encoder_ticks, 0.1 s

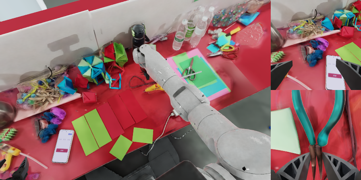R joints 134 73 -113 -42 112 -28 -74, 557 -314 40, 14 -21 -97, -89 40 -21, 20. L joints 104 -74 -140 -114 16 36 -83, 359 402 222, 74 -33 -59, -41 -91 0, 90. Camera 114 7 892, 39 -21 -90, -48 -88 0
3578,2881,763,1570,3321,1726,1206,20,3233,1207,456,756,2228,2456,1108,90

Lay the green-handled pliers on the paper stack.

3574,2866,756,1522,3312,1716,1169,0,3233,1207,456,756,2228,2456,1108,90
